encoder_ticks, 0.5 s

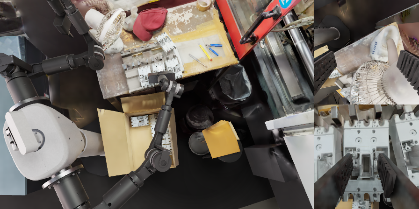R joints -8 102 18 -34 83 65 -26, 653 96 118, 20 48 -85, 92 -39 0, 34. L joints -2 107 -119 -99 110 151 -44, 341 501 292, -1 -2 -100, 65 76 -2, 80. Camera 413 -279 1342, 10 17 -98, 86 -51 0
1955,3205,2252,1664,2991,2793,1750,34,2024,3264,695,927,3303,3764,1546,80

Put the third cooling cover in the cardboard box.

1950,3206,2251,1666,2989,2788,1745,0,2024,3264,695,927,3303,3764,1546,80
